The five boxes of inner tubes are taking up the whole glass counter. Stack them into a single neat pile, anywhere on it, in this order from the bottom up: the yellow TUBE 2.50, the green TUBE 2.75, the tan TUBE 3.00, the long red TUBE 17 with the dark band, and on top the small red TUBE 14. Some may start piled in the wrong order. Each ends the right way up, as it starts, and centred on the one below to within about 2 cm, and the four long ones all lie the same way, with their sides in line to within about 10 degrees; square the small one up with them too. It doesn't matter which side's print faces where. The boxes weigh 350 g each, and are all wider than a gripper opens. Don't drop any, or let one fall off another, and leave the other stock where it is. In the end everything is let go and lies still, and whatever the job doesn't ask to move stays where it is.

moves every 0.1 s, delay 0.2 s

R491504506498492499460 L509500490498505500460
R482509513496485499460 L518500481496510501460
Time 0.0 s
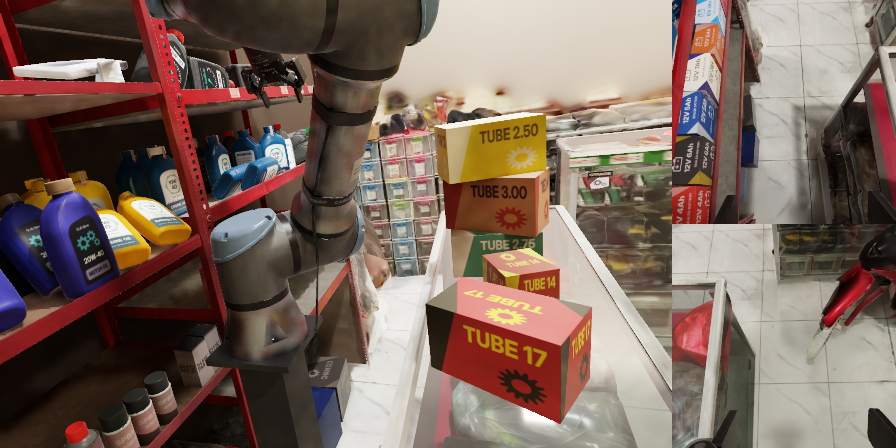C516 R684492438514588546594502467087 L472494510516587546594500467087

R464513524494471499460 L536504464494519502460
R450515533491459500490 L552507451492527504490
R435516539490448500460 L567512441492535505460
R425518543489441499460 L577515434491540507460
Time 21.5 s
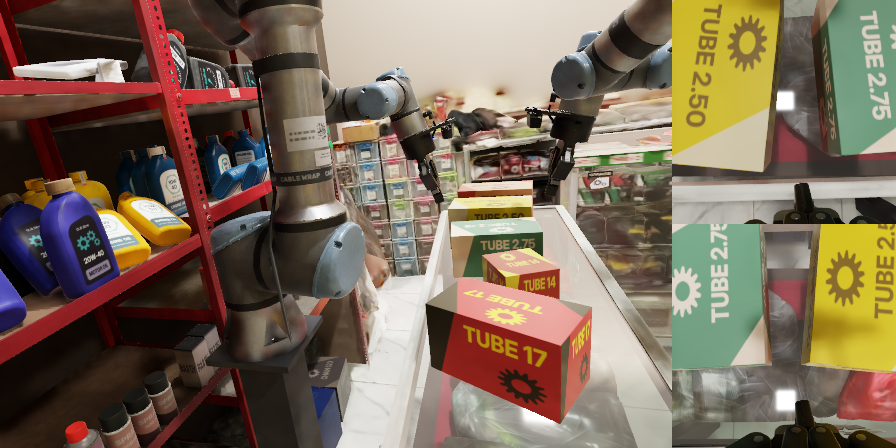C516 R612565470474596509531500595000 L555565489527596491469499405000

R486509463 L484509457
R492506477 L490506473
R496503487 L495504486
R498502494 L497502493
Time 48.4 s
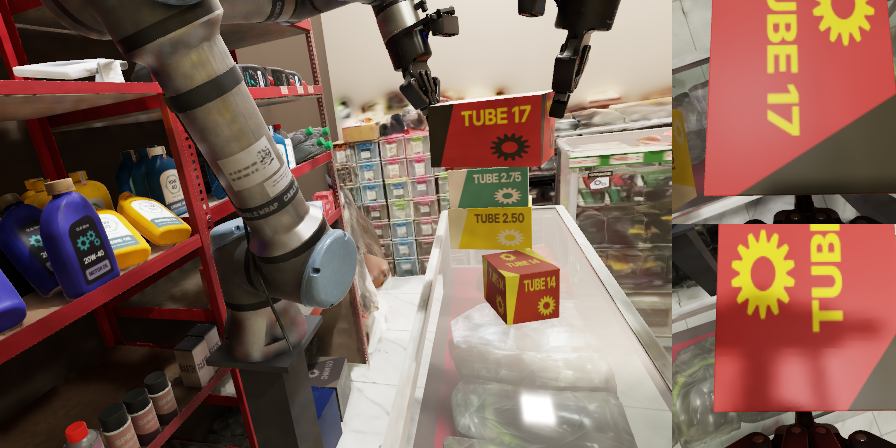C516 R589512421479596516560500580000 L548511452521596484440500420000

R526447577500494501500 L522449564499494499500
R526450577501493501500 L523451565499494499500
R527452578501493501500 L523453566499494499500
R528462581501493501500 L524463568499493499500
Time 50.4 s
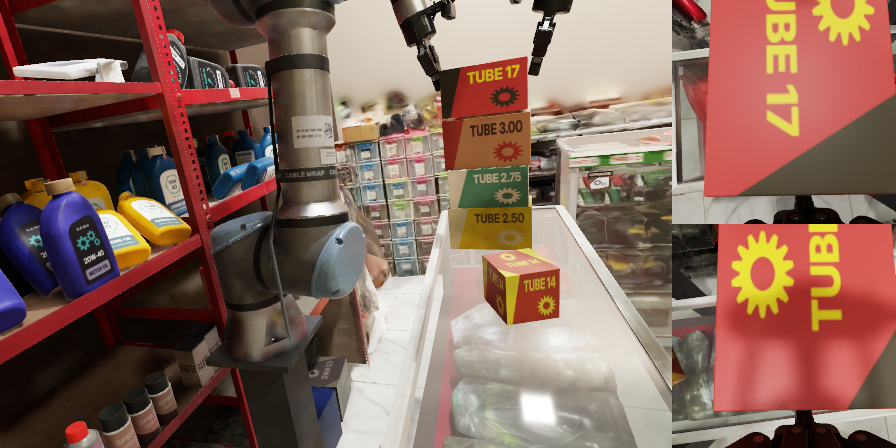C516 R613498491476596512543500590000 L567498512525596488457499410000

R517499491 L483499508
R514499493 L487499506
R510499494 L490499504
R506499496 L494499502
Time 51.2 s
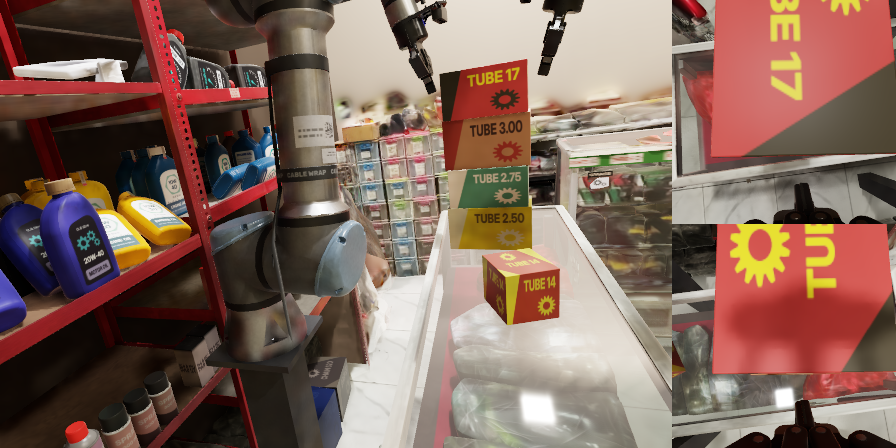C516 R617498489475596512543500590000 L563499515525596488457499410000

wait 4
R499488498 L500487497
R498475496500499500500 L499475494
R495456488500497500500 L497456480501498500500
R492441480500495500500 L496442467501496500500
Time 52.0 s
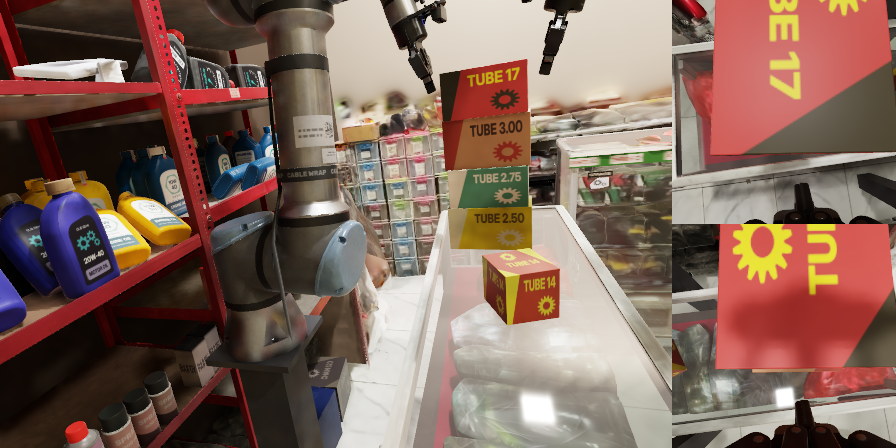C516 R618497488475596512543500590000 L562497514525596487457499410000

R485449462500492501500 L493450441500492500500
R480462448500489501500 L490463420500489500500
R477492439500488501500 L488494408500488500500
R476518435500487501500 L488521403500487500500
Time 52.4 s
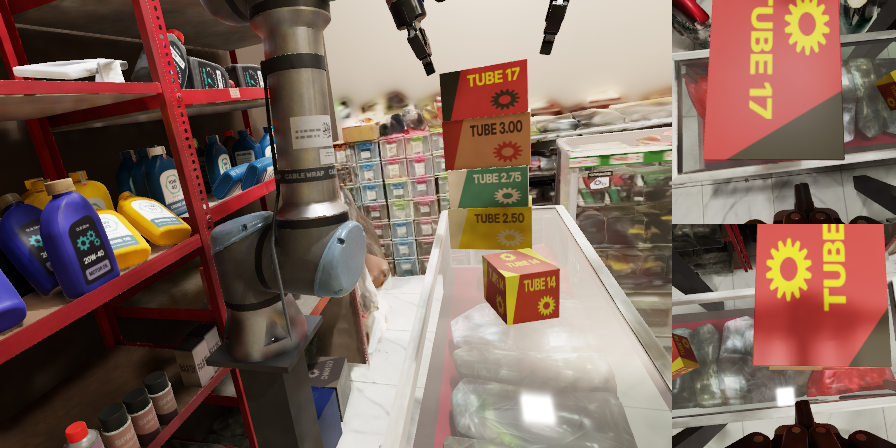C516 R616485482475596510539500592000 L561485505526596489461500408000

R477547437500488501500 L489548408500488500500
R477566441500488501500 L490567413500488500500
R478578444501489501500 L490580419500489499500
R479586445501489501500 L491587422500489499500
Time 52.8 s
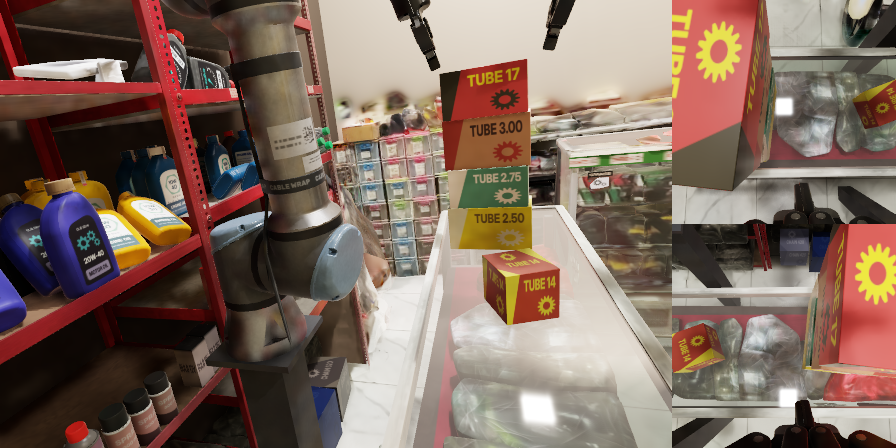C516 R610490467473596508529500596000 L559490482527596492471500404000

R479589446501489501500 L491591424500489499500
R479591446501489501500 L491592424500490499500
R478592446500489501500 L492593425500490499500
R478592445500490501500 L492593425500490499500
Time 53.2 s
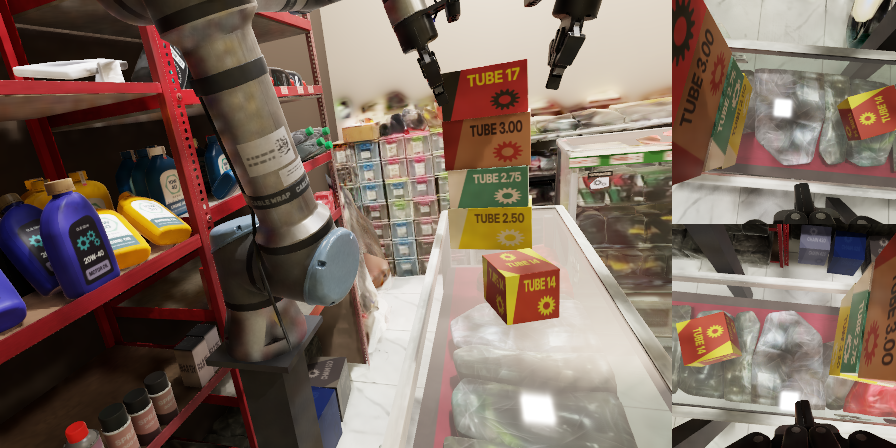C516 R605511454472596506520500598000 L557511464528596494480500402000

R478592445500490502500 L492593425500490499500
R478592444500490502500 L492593426500490499500
R478592444500490502500 L492593426500489498500
R478592443500490502500 L492594426500489498500
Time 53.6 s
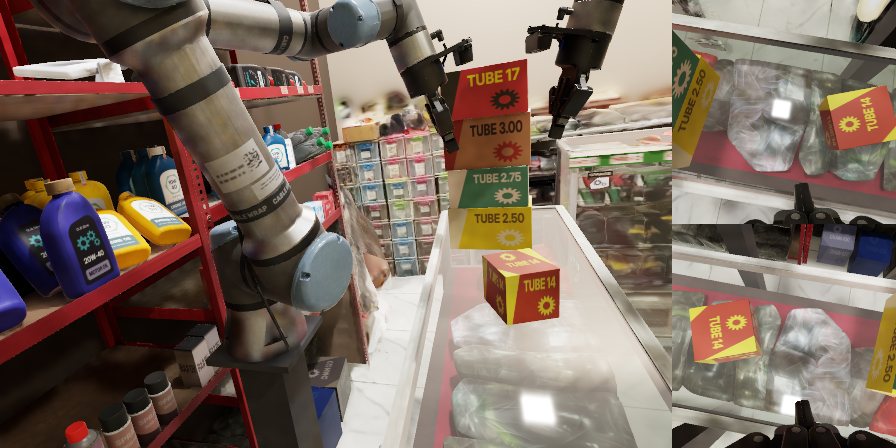C516 R600533441470595503511500599000 L556533446530595497488500401000

R479588446500490502500 L492589430500490498500
R480584448500490502500 L493584434500491498500
R483569457500492502500 L494570445500492499500
R486557464500493501500 L494558455499494499500
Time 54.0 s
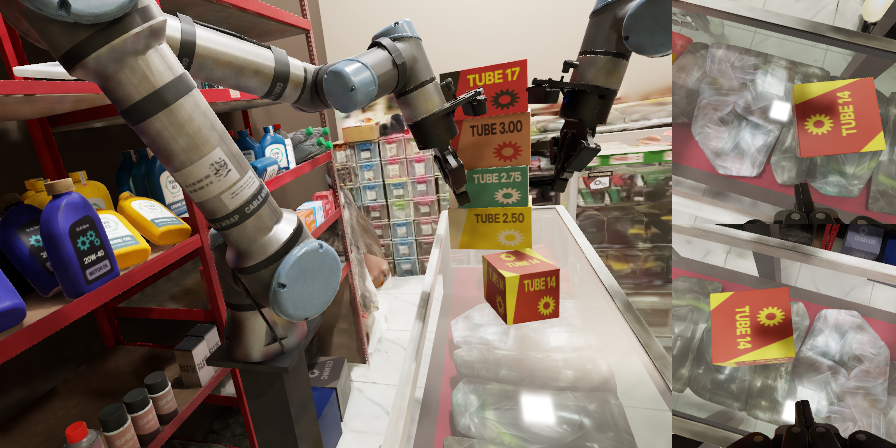C516 R594555427469595501503500600000 L554554429532595499497500400000

R491538476500496501500 L496539469500496499500
R494524485 L497525481
R497513492 L498514489
R498506496 L498507495
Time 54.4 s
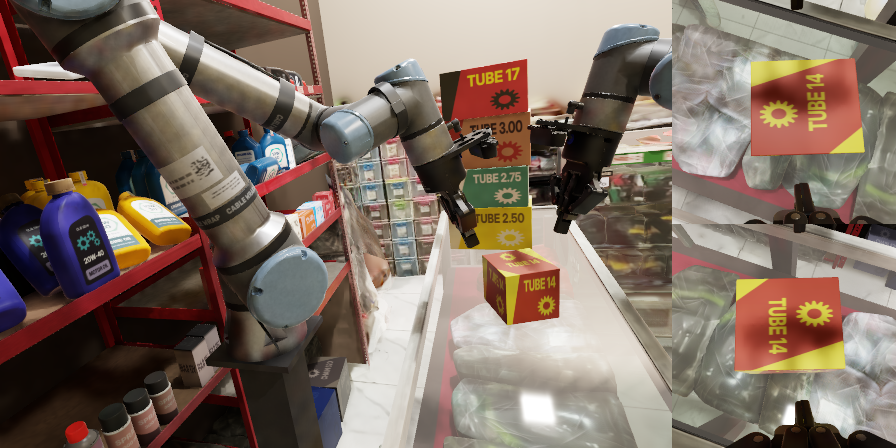C516 R591567419467595499498500600000 L553567419533595501502500400000

R499503499 L499504497
L499502499
hold
hold
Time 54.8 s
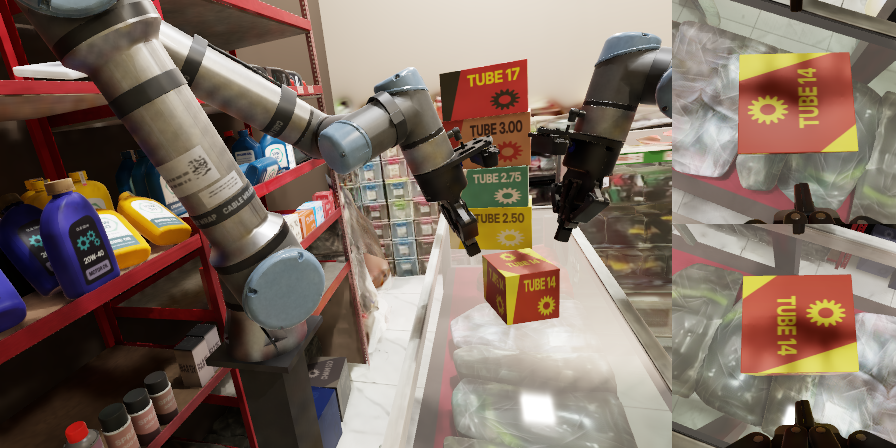C516 R591569418467594499497500600000 L553569417533594501502500400000

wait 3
R499509500 L501510500
R499519500 L502519500
R496531500 L505532500
R493541499 L508541500
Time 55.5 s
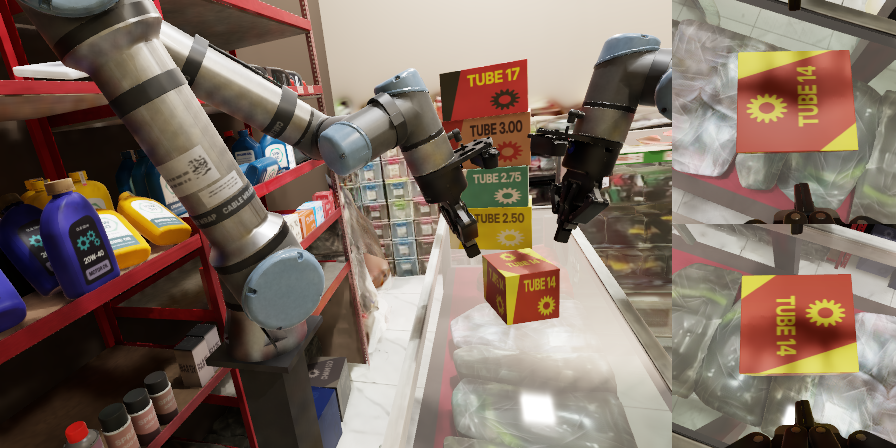C516 R591570419467594499497500600000 L553570417533595501502500400000

R490540499 L510540500
R488536499 L511536500
R488526499 L511526500
R489518499 L511517500
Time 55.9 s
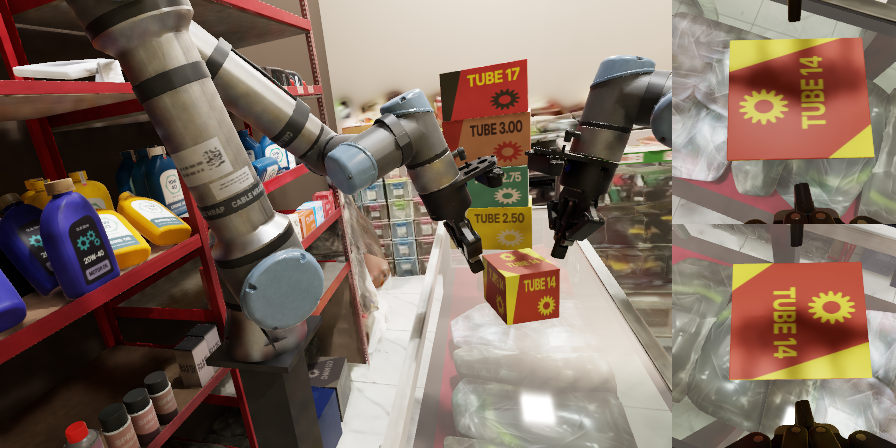C516 R589579419467595499498500600000 L555579417533595501502500400000

R491510499 L509510500
R493506499 L508505500
R494503499 L507502500
R496501499 L506500500
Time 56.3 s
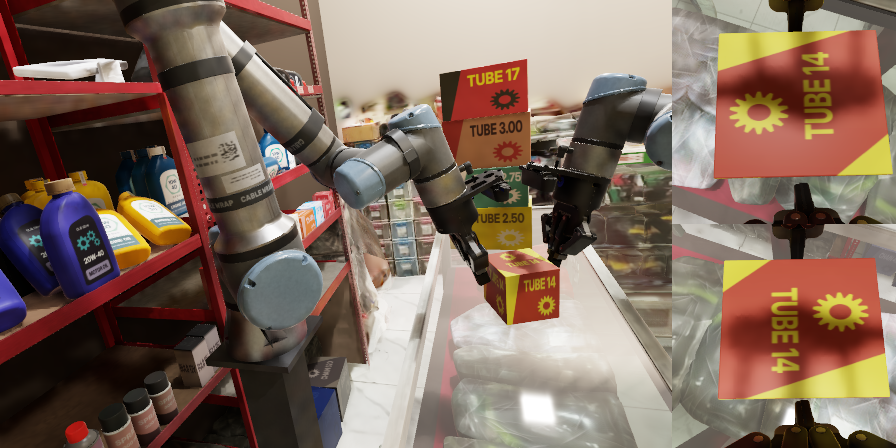C516 R586583418467594499497500600000 L557583417532595501502500400000

R497499499 L504498500
R498497500 L503496500
R498493499 L503492500
R498489500 L503488500
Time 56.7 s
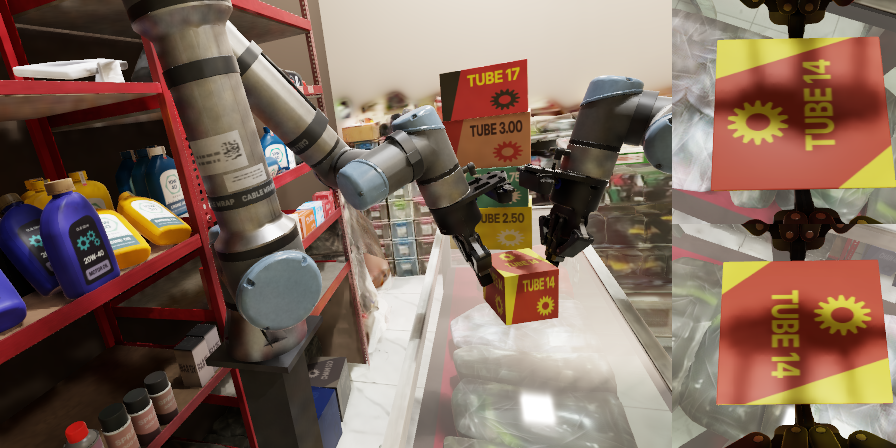C516 R586583418468595499498500600000 L558584417532595501502500400000

R498487500 L503486501
R498486500 L503486501
R498489500 L502488501
R498492500 L502491501
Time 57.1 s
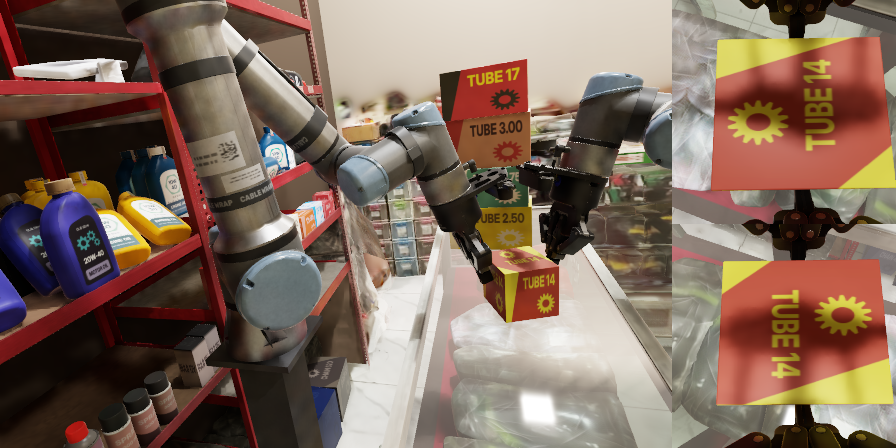C516 R586581418468595499498501600000 L558582417532595501502500400000

R498494500 L502494501
R498496500 L502496501
R498497500 L503497501
R498498500 L503497501
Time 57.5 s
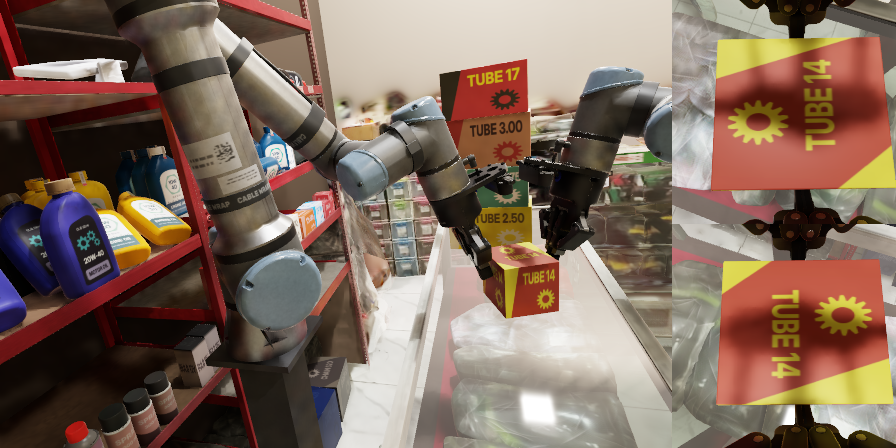C516 R586580418468595499498501600000 L558580417532595501502500400000

R498498500 L503497501
R498498500 L503497501
R498498500 L502497501
R498498500 L502497501
R498498500 L502497501
R498498500 L502497501
R498498500 L503497501
R498498500 L503497501
R499488504 L504487505
R500477508501501501500 L505477510500501499500
R501459515501502501500 L506459518500502499500
R503445521500503501500 L508445524500503499500
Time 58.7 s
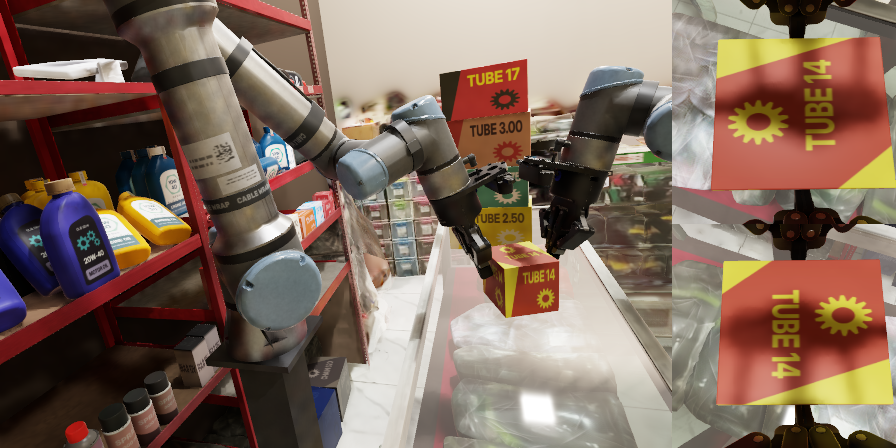C516 R586579418468595499498501600000 L558579418532595501502500400000

R504432526500504501500 L509431530500504499500
R505423529500505501500 L510422534500505499500
R505417530500505501500 L510417536500505499500
R505414531500505501500 L510414537500506499500
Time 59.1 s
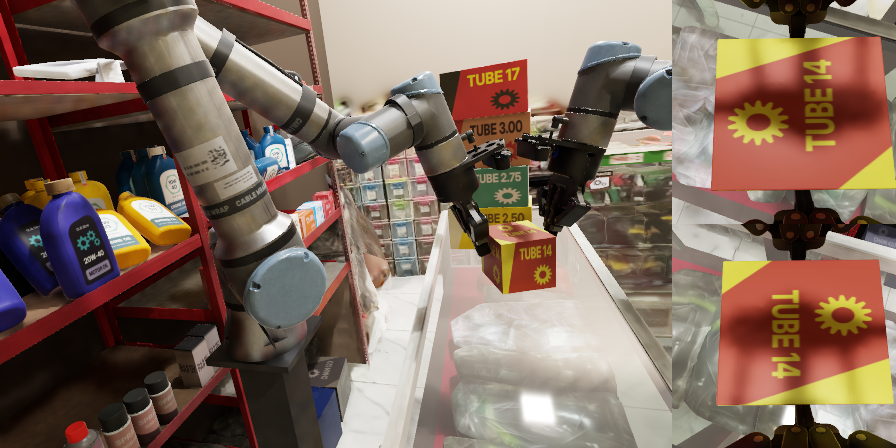C516 R587566424468595500501500600000 L559567424531595500500500400000

R505413531500505501500 L510412537500506498500
R505413532500505501500 L510411537500506498500
R506413532500505501500 L511411537500506498500
R506413531500505501500 L511411537500505498500
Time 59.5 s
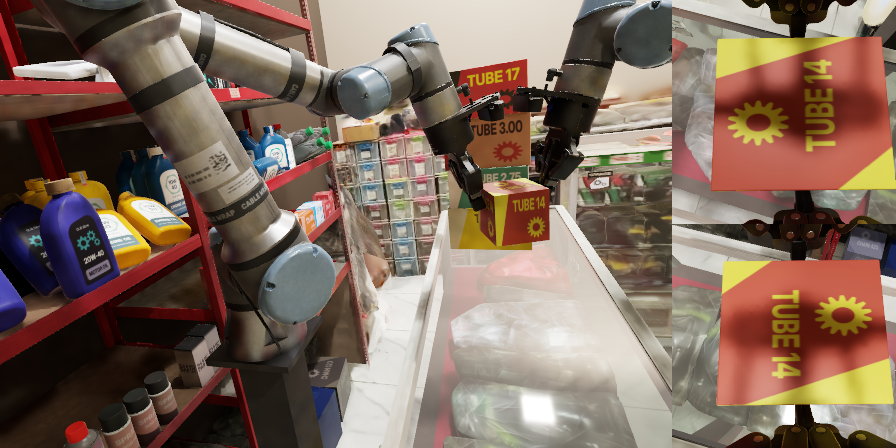C516 R589547432469595501506500600000 L561547433531595498495500400000

R505413531500505501500 L511412537500505499500
R505413531500505501500 L511412537500505499500
R505413531500505501500 L511413537500506499500
R505413531500505501500 L511413537500506499500
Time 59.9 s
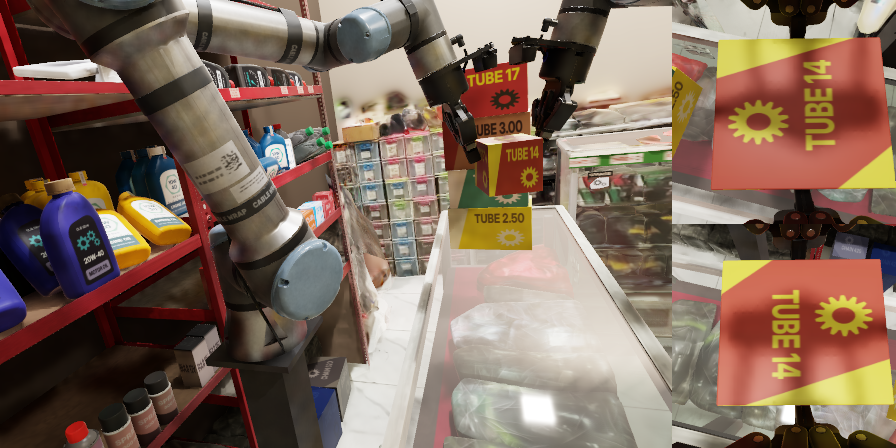C516 R591526439469595503510500599000 L563527442531595497491500400000

R505413532500505501500 L511413537500506499500
R505414532500505501500 L511413537500506499500
R505414532500505501500 L511414537500506498500
R505414531500505501500 L511414537499506498500
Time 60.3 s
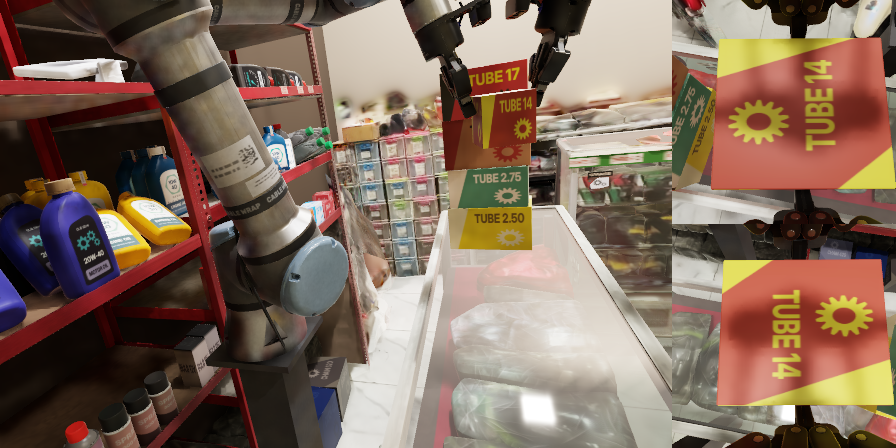C516 R592506447469595504515500599000 L565506451531595496486500401000

R505415531500505501500 L511414537499505498500
R505415531500505501500 L511414537499505499500
R505417534500505501500 L511417540500506499500
R506420537500506501500 L512420543500507499500
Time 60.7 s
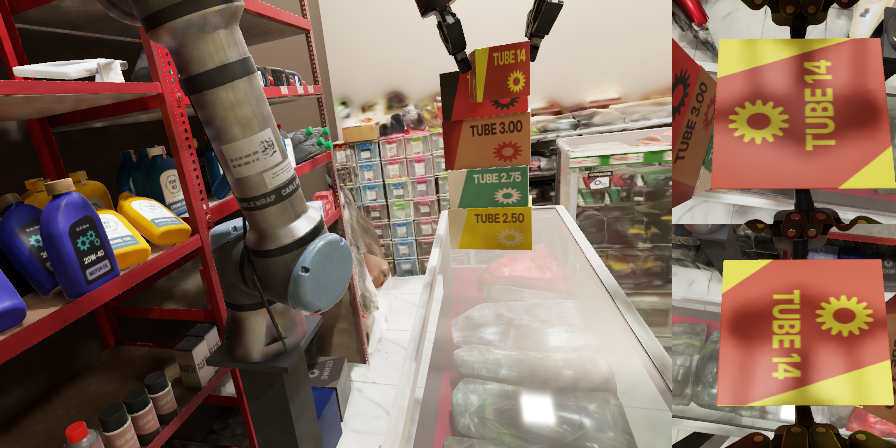C516 R594486455469595506519500598000 L567486460531595494481500402000

R508437548500508501500 L515437555500509499500
R510453557500509501500 L517453566500510499500
R512471566500511501500 L520471575500511499500
R513484571500512501500 L521483582500512499500
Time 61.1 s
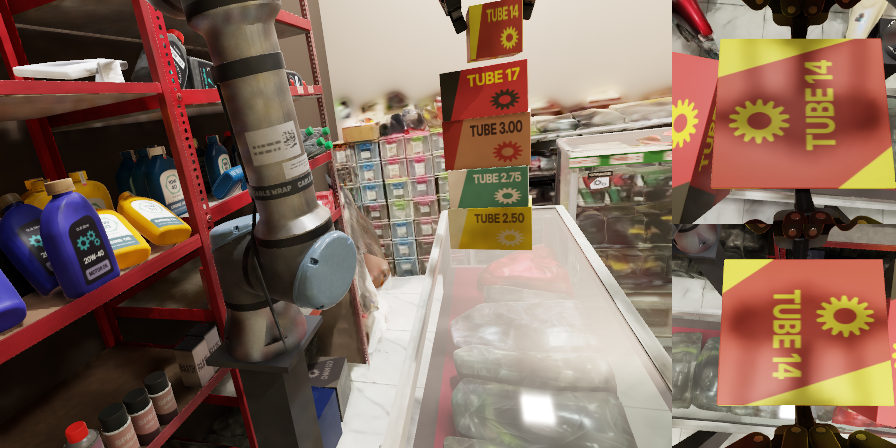C516 R596468465470595508525500597000 L570469472530595492475500403000

R513493574500512501500 L522492584500513499500
R513498575500512501500 L523498585499513499500
R511508565500510501500 L520508573499511499500
R509517554500509501500 L517517561499509499500
